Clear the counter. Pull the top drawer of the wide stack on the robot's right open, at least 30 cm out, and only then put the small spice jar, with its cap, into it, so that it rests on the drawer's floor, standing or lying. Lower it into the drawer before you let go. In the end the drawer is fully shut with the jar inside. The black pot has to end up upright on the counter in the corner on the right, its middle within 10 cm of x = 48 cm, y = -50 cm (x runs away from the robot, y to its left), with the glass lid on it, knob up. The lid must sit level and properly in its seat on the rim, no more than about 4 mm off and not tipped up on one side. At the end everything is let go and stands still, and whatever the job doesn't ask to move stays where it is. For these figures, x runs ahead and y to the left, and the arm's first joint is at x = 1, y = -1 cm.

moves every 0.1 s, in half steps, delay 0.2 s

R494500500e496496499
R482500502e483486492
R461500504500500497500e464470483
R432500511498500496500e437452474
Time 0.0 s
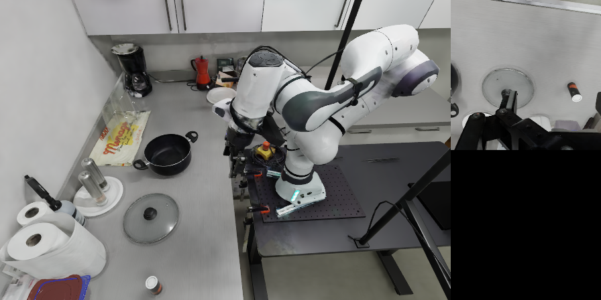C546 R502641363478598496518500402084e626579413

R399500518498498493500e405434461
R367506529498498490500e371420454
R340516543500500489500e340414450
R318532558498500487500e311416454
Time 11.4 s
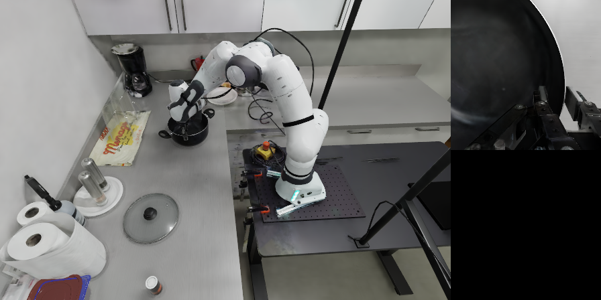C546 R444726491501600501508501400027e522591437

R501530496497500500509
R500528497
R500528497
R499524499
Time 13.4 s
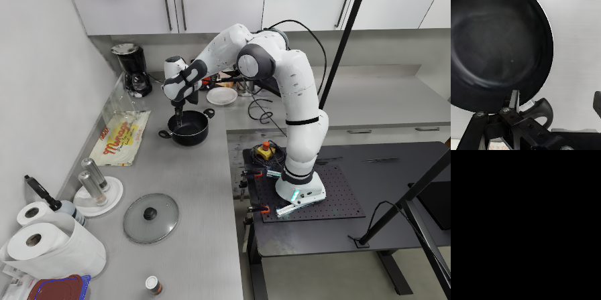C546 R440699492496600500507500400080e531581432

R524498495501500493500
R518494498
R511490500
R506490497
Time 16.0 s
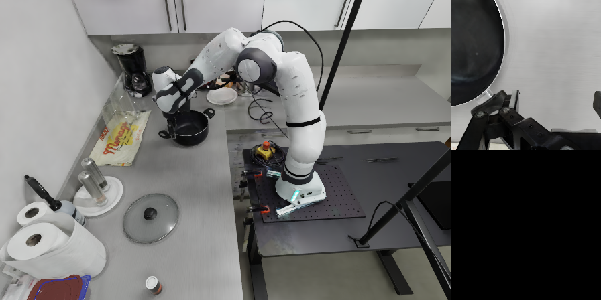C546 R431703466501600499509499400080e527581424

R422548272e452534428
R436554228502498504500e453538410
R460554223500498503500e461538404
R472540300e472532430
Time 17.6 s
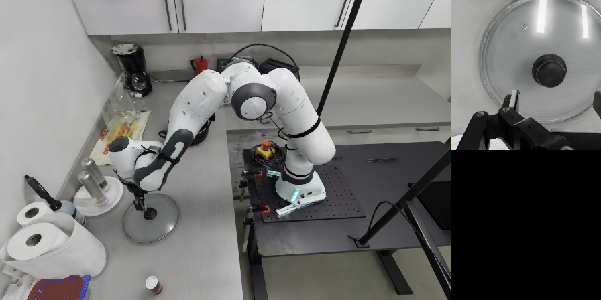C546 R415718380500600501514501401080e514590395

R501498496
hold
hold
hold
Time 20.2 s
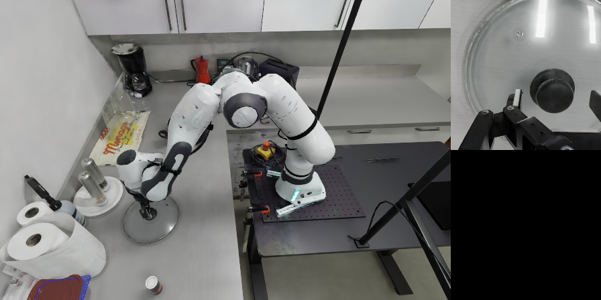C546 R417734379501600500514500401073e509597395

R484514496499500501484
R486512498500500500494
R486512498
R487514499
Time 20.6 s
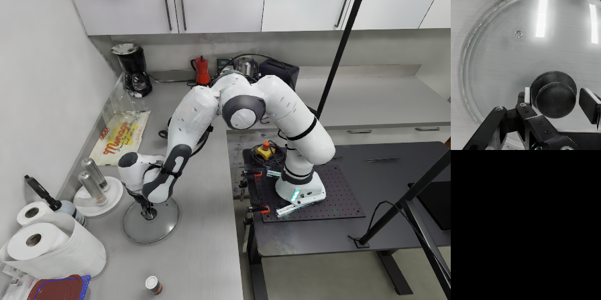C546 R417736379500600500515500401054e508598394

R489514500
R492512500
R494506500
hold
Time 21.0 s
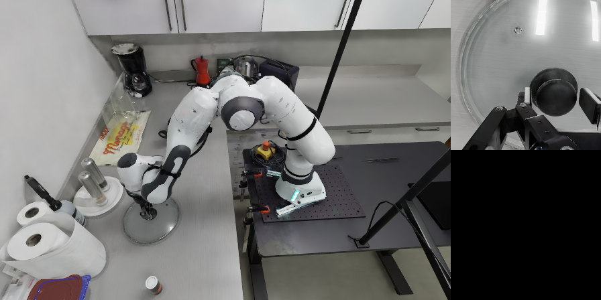C546 R415737378500600500515500401054e507599394

hold
R504496501500500500460
R506496503500500500460
R507496501500500500460
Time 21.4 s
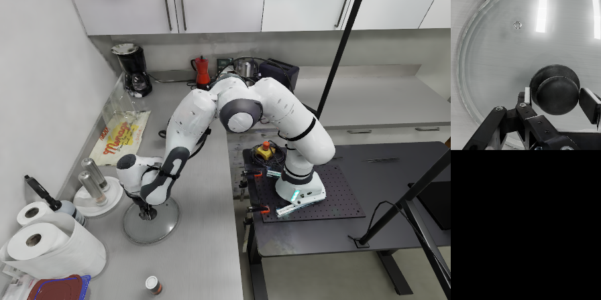C546 R414738378500600500515500401053e506601394

R507496501500500500460
R507496501500500500460
R507496501500500500460
R507496501
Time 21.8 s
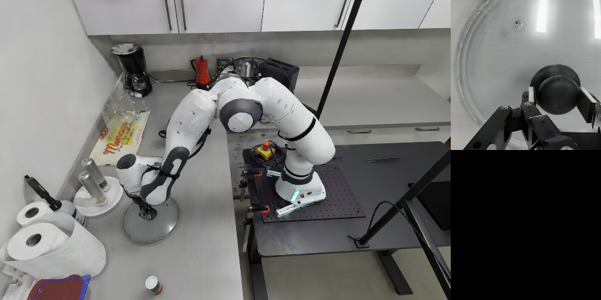C546 R414738378500600500515500401046e507601394

R507496501
R507496501
R507496501
R507476501
R507458501
R503420500
R500386500
R500356503
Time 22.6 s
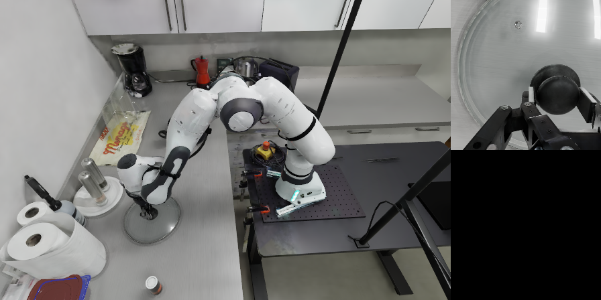C546 R415737379500600500515500401046e507599394

R503340506
R510338515
R515342522
R520350535
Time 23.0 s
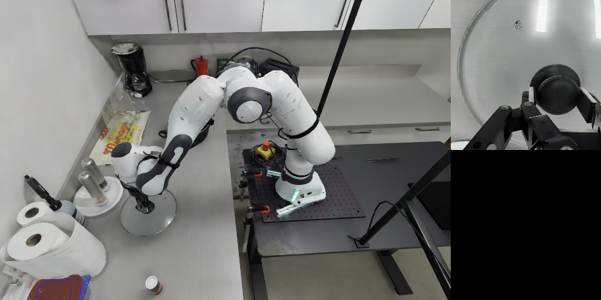C546 R414721379500600500514500401046e513591396

R523354540
R517394532
R512430519
R507464507
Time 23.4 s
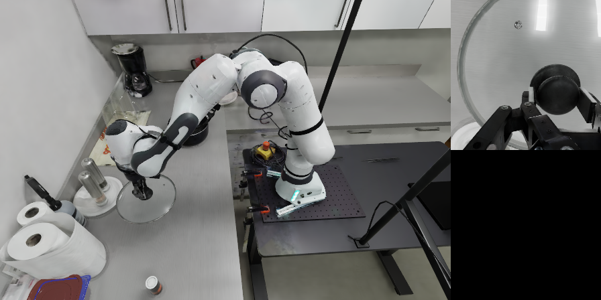C546 R417701383500600500513500401046e521582398

R501484499
R497488497
R491484498
R489482498
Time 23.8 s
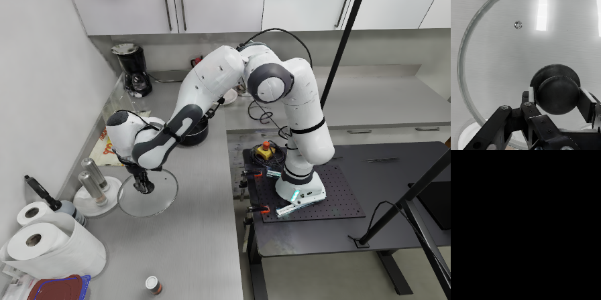C546 R419697385501600500513500401046e525579399

R490484496
R490486496
R493492496
R494496497
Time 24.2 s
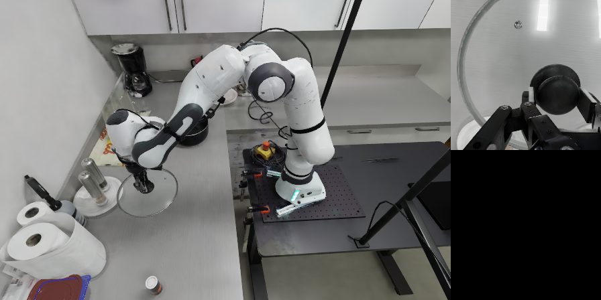C546 R418695385500600500515500401046e526578399

R499500499
hold
R499504499
R499504499
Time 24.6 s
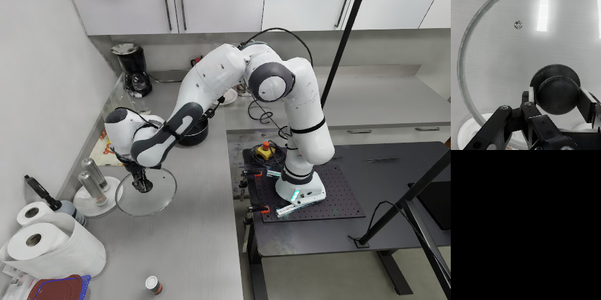C546 R418694385499600500515500401046e526578399

R494506516499504499490e493506505
R483510566499514499490e484512520
R467514641500526497490e473520543
R459522729500542497490e460532575
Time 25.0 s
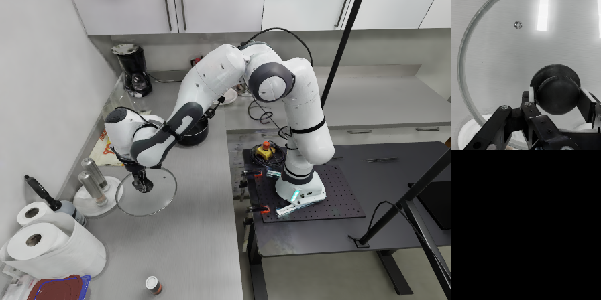C546 R418694386500600500514500401046e526579400

R465532811498556496490e455542605
R474530746498544496490e462538585
R495536776498550496490e466546602
R520538796496556496490e473552617
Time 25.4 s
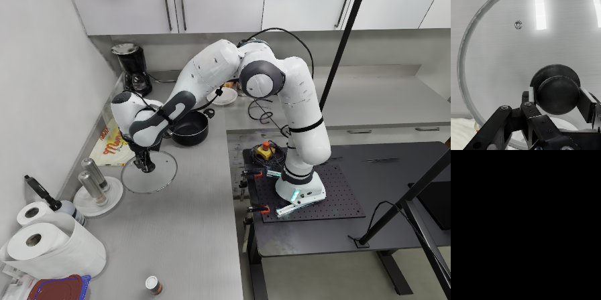C546 R414695418501600501494501400046e523581409

R517532717497544497490e479542590
R547534761497552497490e492548609
R577538781494556497490e503552620
R560530709496544499490e504542593
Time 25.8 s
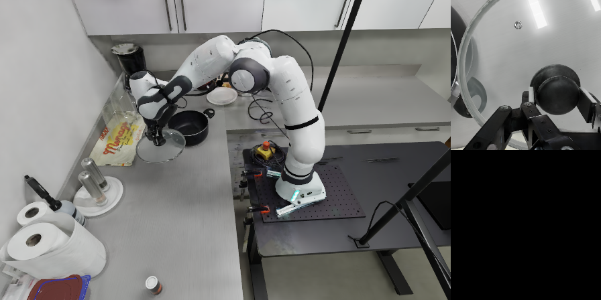C546 R419699461503600500470501405046e520586424

R585532726496548499490e514546603
R596534709496546499490e521546598
R598532689496544499490e522544591
R578528646496536499490e520538573
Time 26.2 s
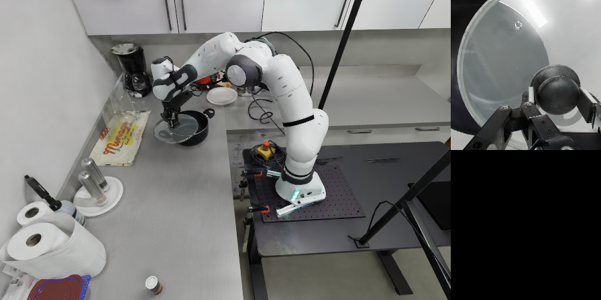C546 R432703498505600499448501414046e522591438

R541522582497524500490e510528548
R505514527496512502490
R483510495497506503490
R478508485
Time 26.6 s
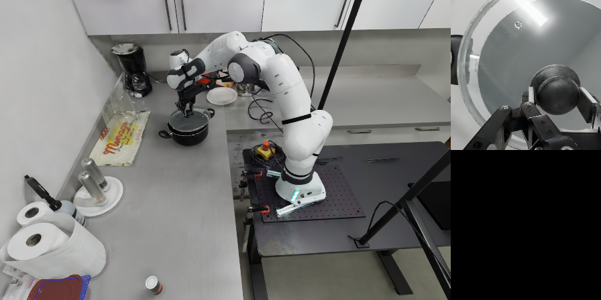C546 R447705521506600497436501423046e526595448

R486508492
R494508497499506501490
R497508503
R499508504
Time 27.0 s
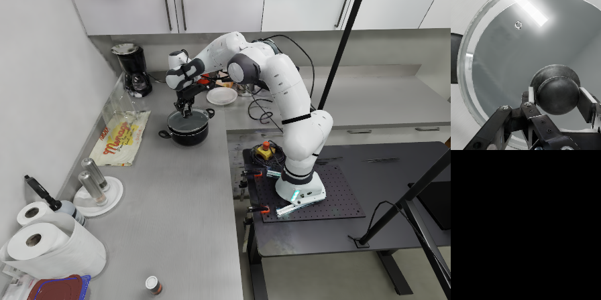C546 R444705520505600496435500424046e525595448

R500506506
R500502503
hold
hold
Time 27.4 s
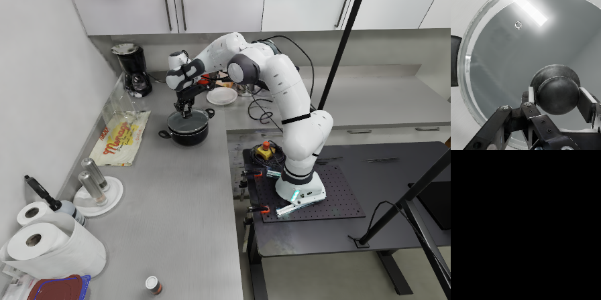C546 R444707520504600496434500425046e525596449

hold
hold
R501506501
R502510504
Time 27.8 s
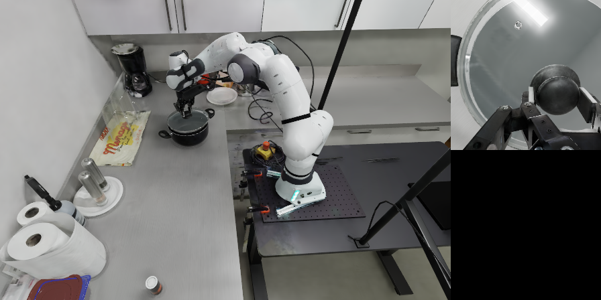C546 R444707520504600495434499425046e525596449

R502516504
R500522506
R495520509
R489518515
R489516515506500503490
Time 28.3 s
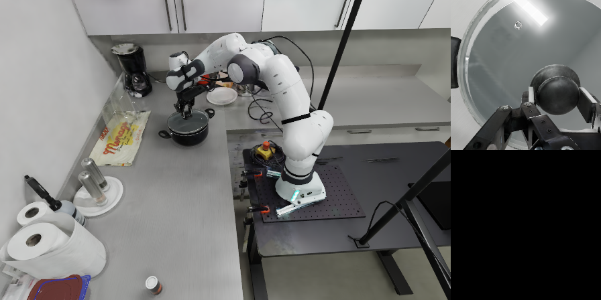C546 R444708519505600495434499425046e525597449

R491518513507500504490
R495520509507500507490
R499522507507500507490
R503522503507500507490
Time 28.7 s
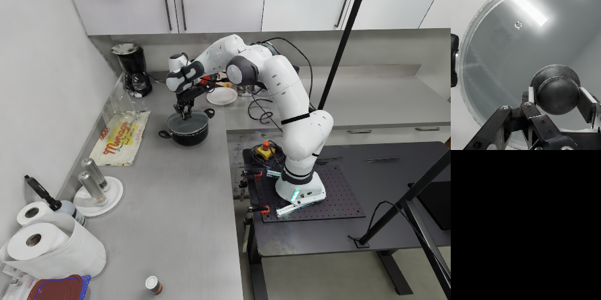C546 R443710520504600496434499425046e524598450

R506522500507498507490
R506516500506498505490
R507512498506498503490
R508508497
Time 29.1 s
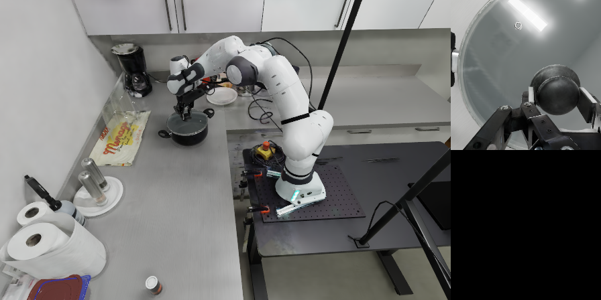C546 R442712521501600498434499425047e524599450

R508508497
R508508497
R508508497
R508508497
R508508497
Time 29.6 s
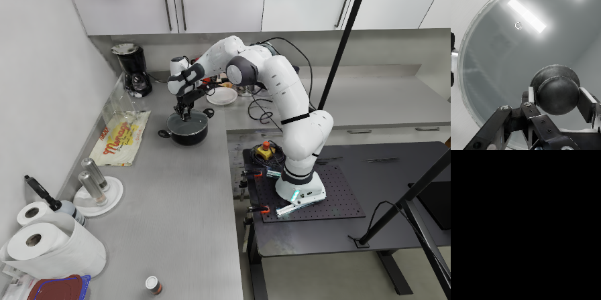C546 R442713521501600498434499425047e524598450

R510508495
R510508495
R510508495
R510508495
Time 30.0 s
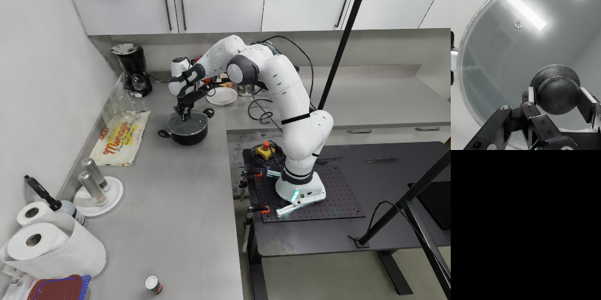C546 R442713521499600500434499425047e525597450

R508508497
R507508495
R507508495
R507508495497500497520
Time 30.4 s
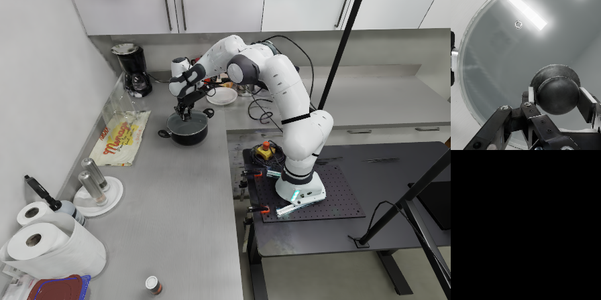C546 R442713521499600501434500425047e525597449

R506508497499500499520
R506508497499500499520
R503504500499500499514
R496494504500502500505
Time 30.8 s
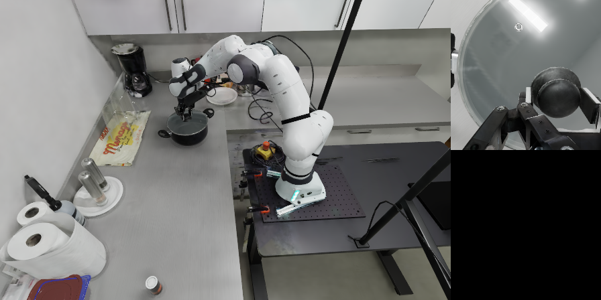C546 R443714521500600500434500425056e525597449

R493492507
R493492507
R492492506
R492492503
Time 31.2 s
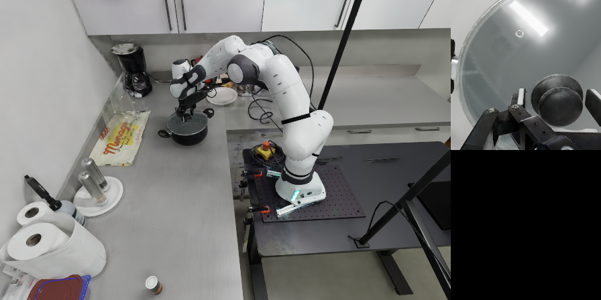C546 R444715520501600500434500425066e525597449

R493496502
R496498499
hold
R501478496
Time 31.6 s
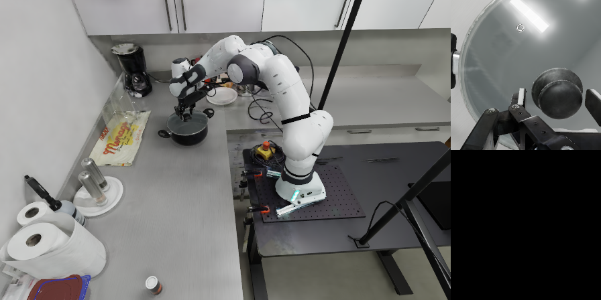C546 R443713521500600501434501425066e525597449

R503454497
R520420478497500500494
R538392459499500501494
R565388427499500501485
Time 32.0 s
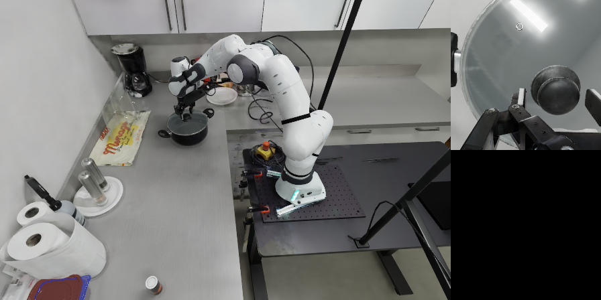C546 R443711521500600501434501425065e526595448

R590394400497500500490
R581428409497500500482
R591436402497500500491
R596438396497500500492
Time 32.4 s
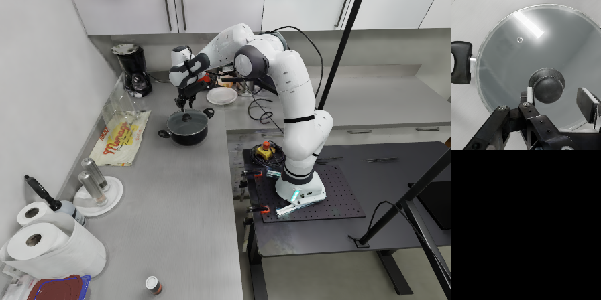C546 R448696516500600501434501425049e532585443

R577456416
R556470440
R534486463
R519500477
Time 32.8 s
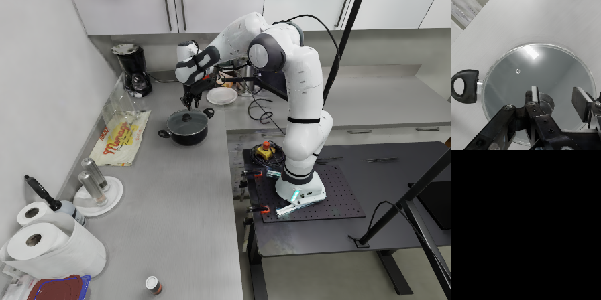C546 R458687505501600500434500425040e541575434

R512506484
R508506488
R502502491
R498498496
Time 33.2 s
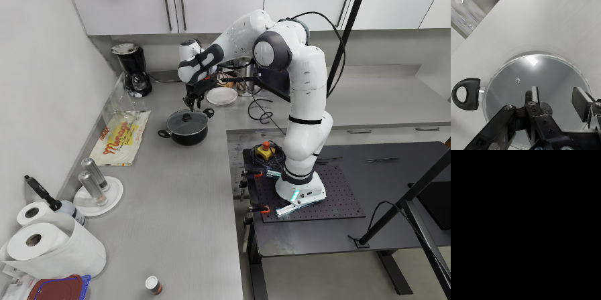C546 R461686502502600499434500425040e544573432

R497496497
R497496497
hold
hold
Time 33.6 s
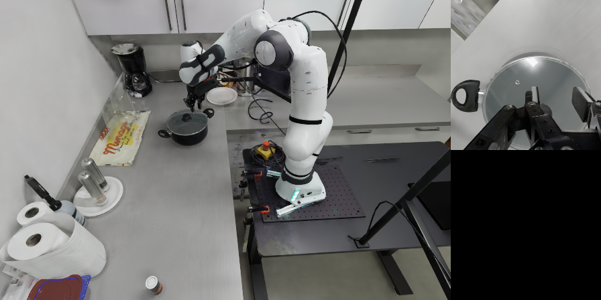C546 R461686501500600500434500425040e545572431

hold
hold
R499502501
R499502504
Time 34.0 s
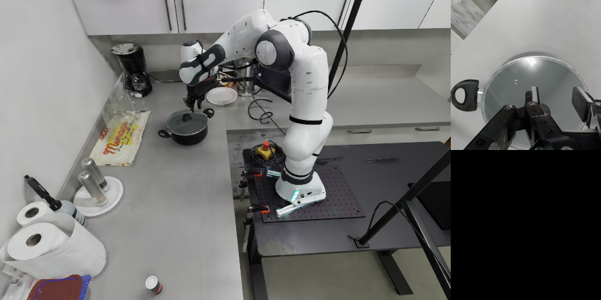C546 R461686501500600500434500425040e545572431

R499502504
R499502504
R499502504
R500502503
R499502501
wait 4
R504508504500500497500e496504504
R522526512502504491500e490508510
R548554522505510480500e484514520
R581584536509518467500e474524531
R615610546514524456500e468534541
R644628554516530447500e461542548
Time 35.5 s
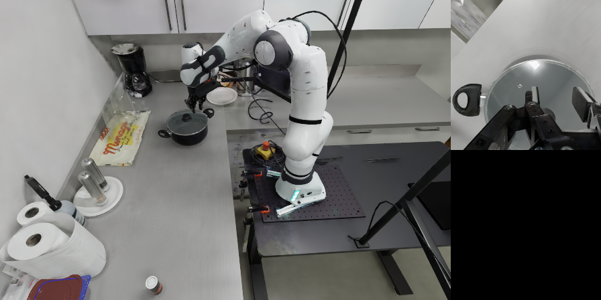C546 R464690502503600500432502426040e544573433

R669636559520532440500e457550555
R688636562524534435500e456558560
R699630562531532434500e457564561
R702620562537528433500e459570562
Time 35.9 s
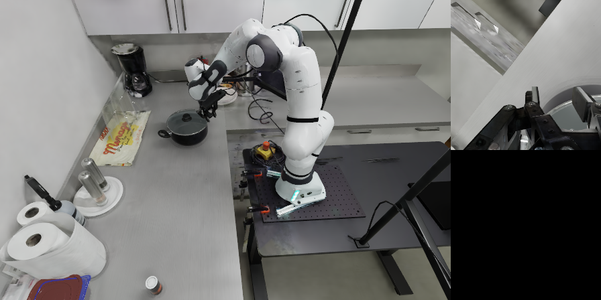C546 R484709509527596504427524436040e539579440

R702608559541524435500e461572560
R693592556544518440500e465574558
R682578554545512446500e469572551
R665562552545506452500e475568545
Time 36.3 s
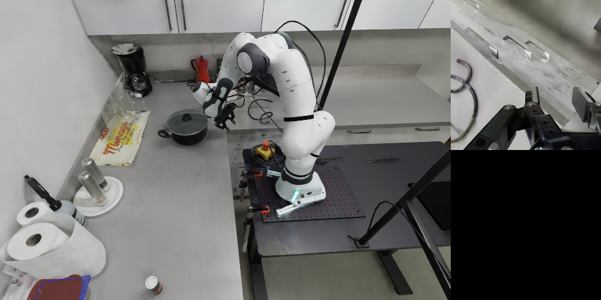C546 R514729517556582512431554452040e534589449

R643546548541502459500e479562538
R616532542537500466500e483554530
R591518538531498472500e485542522
R561502532526496481500e489528512
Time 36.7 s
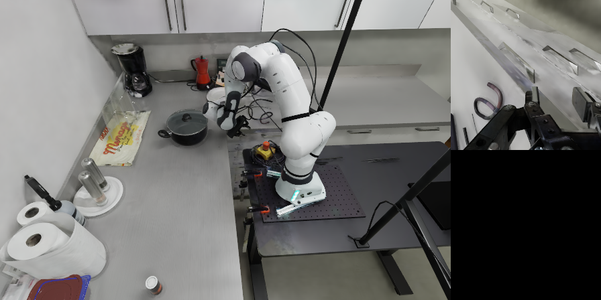C546 R538742522573565522444575465040e531599457

R534488528519496485500e492514503
R517478526515498490500
R509474525514498491500
R507472525512498492500
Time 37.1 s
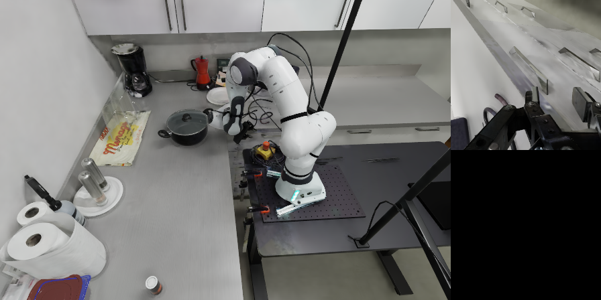C546 R547747523577557527450581470040e530604460

R508474524512498492500
R508474524512498492500
R504478520511498494500
R502484513507498495500
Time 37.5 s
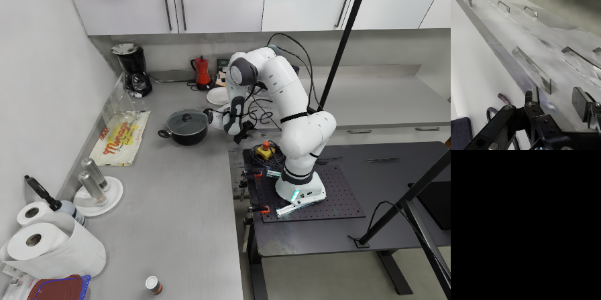C546 R547746524578556528451583472040e530604460

R500490506
R499494501
hold
hold
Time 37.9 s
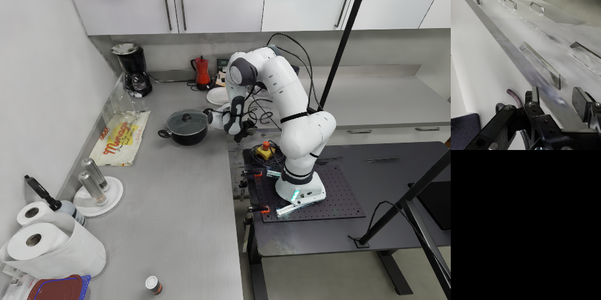C546 R548744526579553531453585475040e530604460

hold
hold
hold
hold
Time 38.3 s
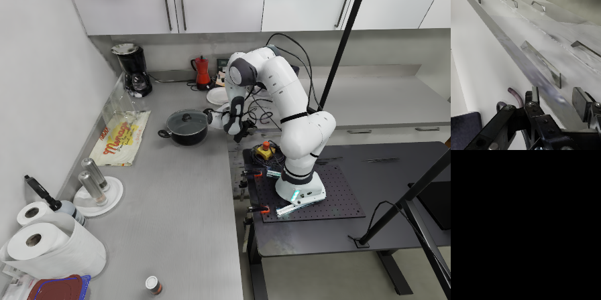C546 R547744527579553531453585475040e529604460

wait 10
R510524498501500501500
R520550499
R530576503504498504500
R536600509507496504500
R536602511507494504500
R543598518507490504500
R551592528507486504500
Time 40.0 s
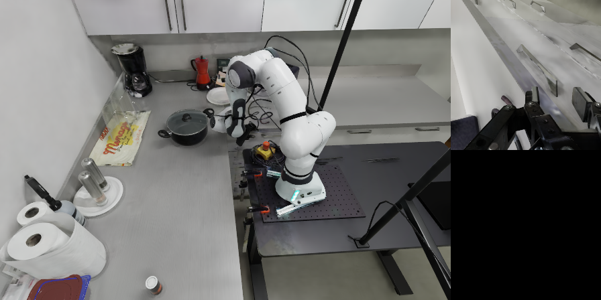C546 R552750525579552532454585476040e528608461

R562576536507482501500
R571564538507478498500
R569552537506478500500
R562544533504480498500
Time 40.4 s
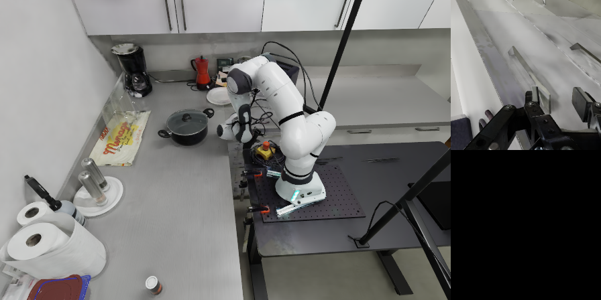C546 R561760527577550539456586475040e527615464

R548534528503484500500
R535528527501486501500
R527524530501486501500
R522522532500488503500
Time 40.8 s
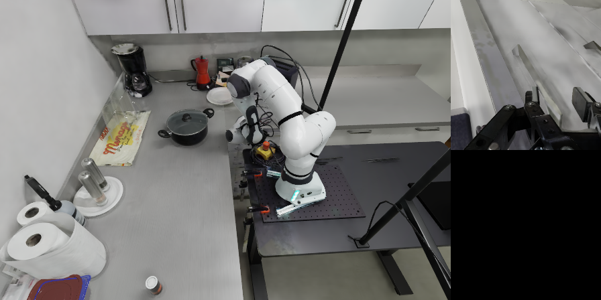C546 R571764532574547547461588473040e527620466

R524522533500488503500
R523524535502488504500
R520528532502490504500
R517526532503492503500
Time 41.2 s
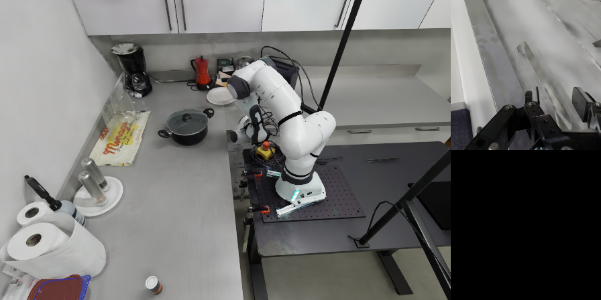C546 R575764535572547551463588472040e528621467

R510526531501494501500
R504528528
R501532528
R500534527
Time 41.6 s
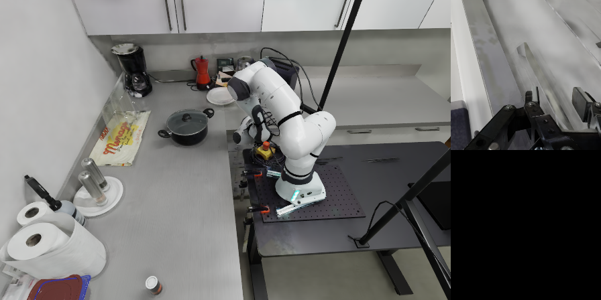C546 R577766536571546553464589471040e528623468

R501538523
R501542520
R500554511499500504500
R500566503
